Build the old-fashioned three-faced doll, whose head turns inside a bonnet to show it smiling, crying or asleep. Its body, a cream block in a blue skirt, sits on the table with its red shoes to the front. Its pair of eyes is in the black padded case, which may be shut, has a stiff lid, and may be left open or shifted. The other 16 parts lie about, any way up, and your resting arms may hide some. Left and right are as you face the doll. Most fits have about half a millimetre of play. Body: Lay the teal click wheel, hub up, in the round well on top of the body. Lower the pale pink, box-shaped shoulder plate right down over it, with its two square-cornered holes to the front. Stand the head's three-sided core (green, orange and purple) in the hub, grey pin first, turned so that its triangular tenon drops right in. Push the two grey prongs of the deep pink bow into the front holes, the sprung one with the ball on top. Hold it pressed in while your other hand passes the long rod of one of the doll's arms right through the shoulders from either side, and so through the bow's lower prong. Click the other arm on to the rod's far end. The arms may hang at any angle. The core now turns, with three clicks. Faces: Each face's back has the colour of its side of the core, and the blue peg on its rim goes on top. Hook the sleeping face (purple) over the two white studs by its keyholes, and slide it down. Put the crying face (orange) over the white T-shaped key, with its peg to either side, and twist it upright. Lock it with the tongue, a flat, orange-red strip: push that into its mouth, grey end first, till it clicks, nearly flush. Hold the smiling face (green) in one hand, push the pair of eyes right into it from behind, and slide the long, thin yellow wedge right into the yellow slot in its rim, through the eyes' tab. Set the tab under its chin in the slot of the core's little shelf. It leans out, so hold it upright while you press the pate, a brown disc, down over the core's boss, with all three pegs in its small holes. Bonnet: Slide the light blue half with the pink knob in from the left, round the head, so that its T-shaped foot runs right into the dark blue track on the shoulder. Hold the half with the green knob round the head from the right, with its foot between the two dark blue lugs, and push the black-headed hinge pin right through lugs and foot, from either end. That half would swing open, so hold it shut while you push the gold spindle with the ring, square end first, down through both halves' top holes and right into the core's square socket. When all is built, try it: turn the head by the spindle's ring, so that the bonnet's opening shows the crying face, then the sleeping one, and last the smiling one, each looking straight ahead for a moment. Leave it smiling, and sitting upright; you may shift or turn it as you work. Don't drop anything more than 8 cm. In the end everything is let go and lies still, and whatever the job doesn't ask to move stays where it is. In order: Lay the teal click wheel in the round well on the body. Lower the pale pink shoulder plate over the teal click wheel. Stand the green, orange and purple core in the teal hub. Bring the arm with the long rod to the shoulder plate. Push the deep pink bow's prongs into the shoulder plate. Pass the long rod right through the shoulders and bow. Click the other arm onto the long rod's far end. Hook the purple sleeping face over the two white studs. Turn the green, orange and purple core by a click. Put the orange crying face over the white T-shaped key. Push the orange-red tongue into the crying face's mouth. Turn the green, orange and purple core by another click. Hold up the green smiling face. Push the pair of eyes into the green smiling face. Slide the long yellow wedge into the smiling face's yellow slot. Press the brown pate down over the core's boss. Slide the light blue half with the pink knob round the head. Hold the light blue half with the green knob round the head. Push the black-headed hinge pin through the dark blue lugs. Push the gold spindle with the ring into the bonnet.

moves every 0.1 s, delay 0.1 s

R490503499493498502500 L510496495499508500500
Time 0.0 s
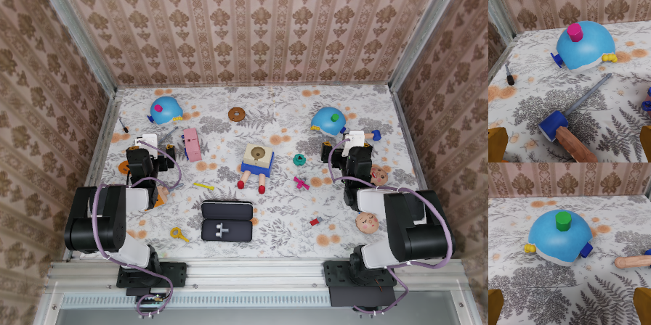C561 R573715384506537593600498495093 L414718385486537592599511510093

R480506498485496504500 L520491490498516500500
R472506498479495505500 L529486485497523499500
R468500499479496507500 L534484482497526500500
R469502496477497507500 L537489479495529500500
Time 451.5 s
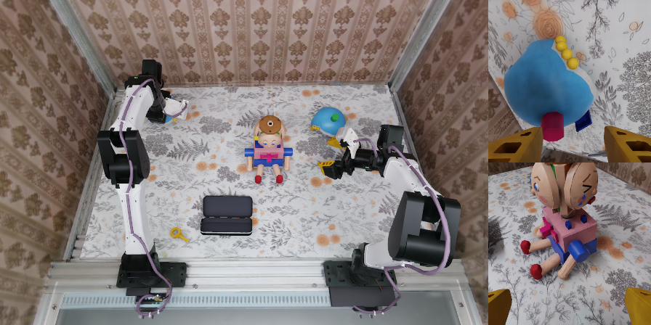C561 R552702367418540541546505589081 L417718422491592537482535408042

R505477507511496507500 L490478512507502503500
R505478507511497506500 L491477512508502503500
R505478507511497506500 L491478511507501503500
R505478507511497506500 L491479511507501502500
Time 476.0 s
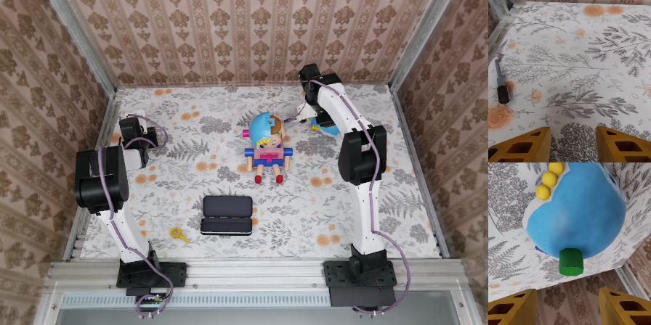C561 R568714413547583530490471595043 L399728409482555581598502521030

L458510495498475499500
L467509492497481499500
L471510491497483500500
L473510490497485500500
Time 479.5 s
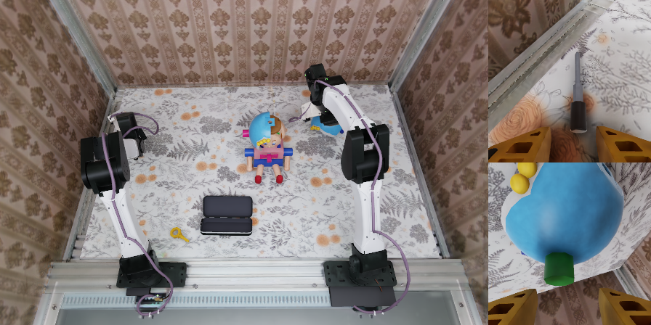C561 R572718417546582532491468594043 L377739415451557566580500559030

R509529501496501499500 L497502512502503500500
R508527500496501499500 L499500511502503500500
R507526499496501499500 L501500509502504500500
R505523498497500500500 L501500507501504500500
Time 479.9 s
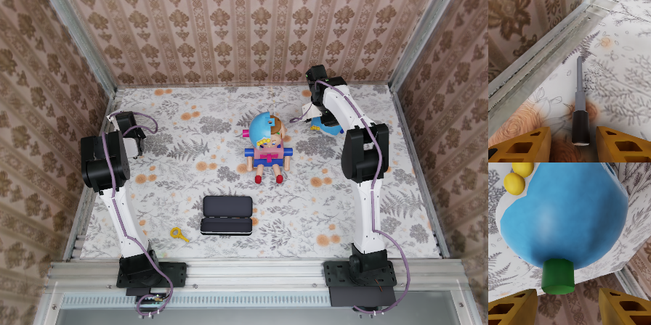C561 R573720418547582532491469594043 L376740417451557566580500560030

R505521498497500500500 L501500507501504500500
R505521498497501500500 L502500507501504500500
R505517499 L502500506501504500500
R505516498 L502500505501503500500
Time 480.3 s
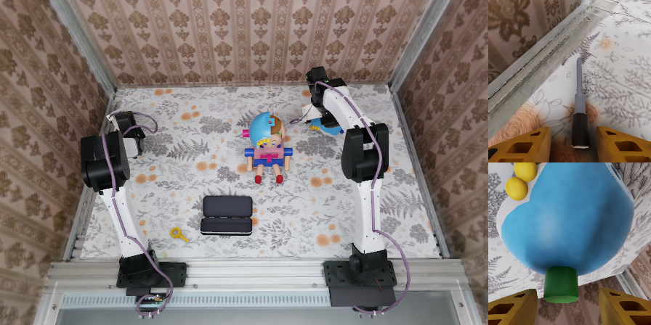C561 R573721418546583532490469595043 L375740417451557566580500560030

R503514498 L502500504
R501508498 L502500503
R499502500 L501500502
hold
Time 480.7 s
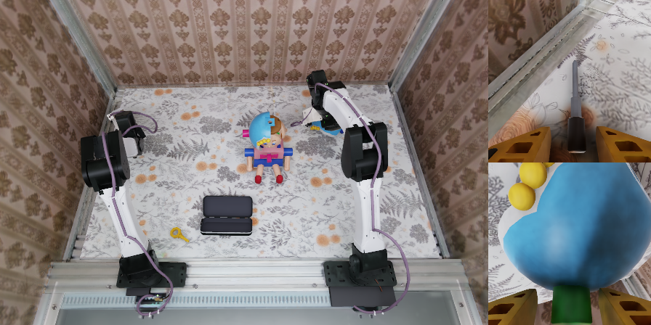C561 R575725417547583529491471595043 L376740418452556567581500558030

hold
hold
hold
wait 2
R499498501500500500460 L501500500500500500470
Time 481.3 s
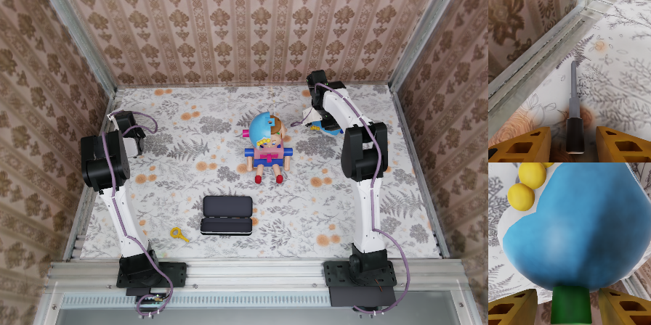C561 R575726417547583529491471595043 L376740418452556568582500558030

R499497501500500500460 L501500500500500500470
R500499498498500500477 L501500500500500500489
R500499498498500500477 L501500500500500500490
R500499498498500500477 L501500500500500500489
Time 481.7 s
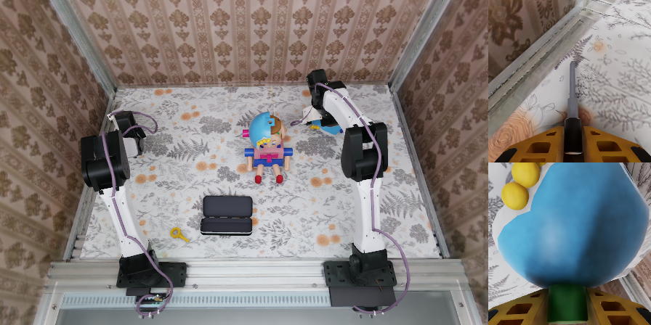C561 R574725418547583531491469595023 L376740418453556568582499557011

R500499498
R500499498
hold
hold
hold
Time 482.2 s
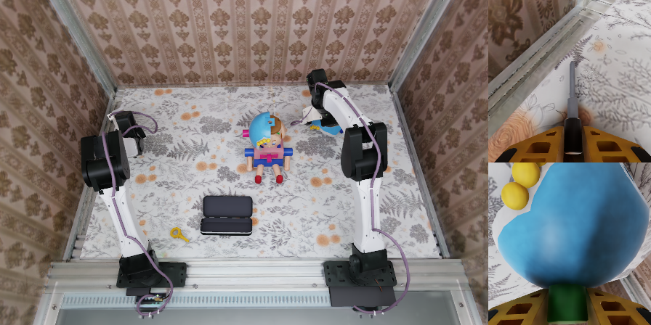C561 R574725418547583530491471595023 L376740418453556568582499557011

hold
hold
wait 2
R500484501 L502484499
R500468500 L503469498
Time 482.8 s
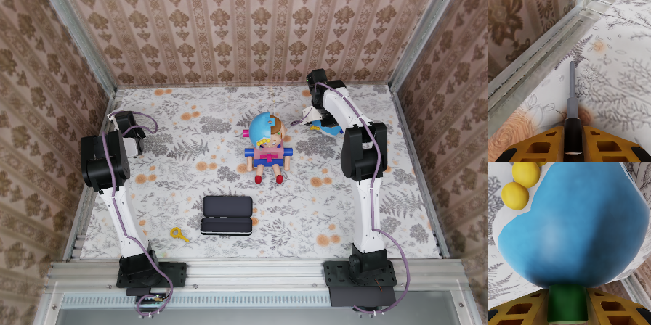C561 R574725417547583529491472595023 L376740418453556568582499557011

R499460498501499502490 L514464490503501498490
R498462494500499504490 L526459483506502496490
R498468489498498505490 L535459479510502495490
R496472487499497509490 L542466477511503493490
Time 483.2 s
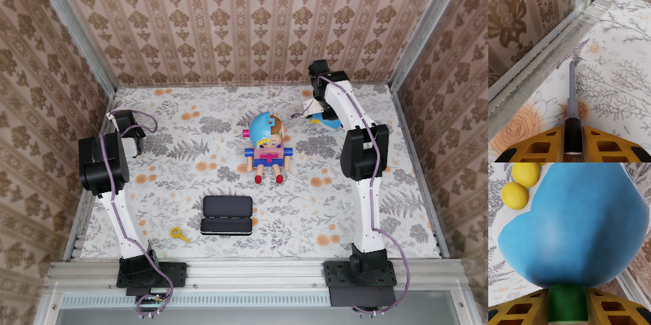C561 R573716418545584530491470595023 L379735415454557568582498557011

R495475487500496513490 L542470478513503492490
R494476486501495516490 L540470478515502491490
R495473488502496513490 L529469487515501493490
R493471488504495514490 L529467488516501492490
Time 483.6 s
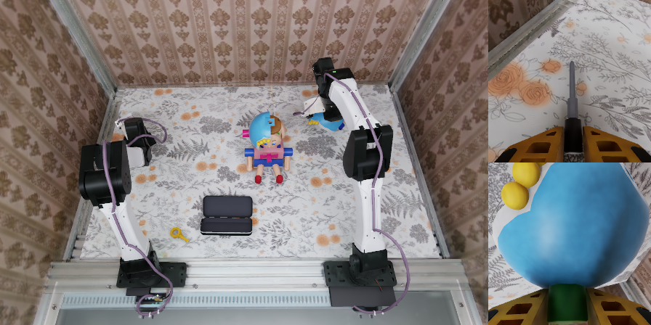C561 R572715416535590527493474596023 L392733406460557572584491553011

R490472489505494515490 L532467487517501491490
R489475487505493517490 L538468480517502490490
R491474493507494514490 L531469486515502492490
R490473496509494514490 L529468486516502491490
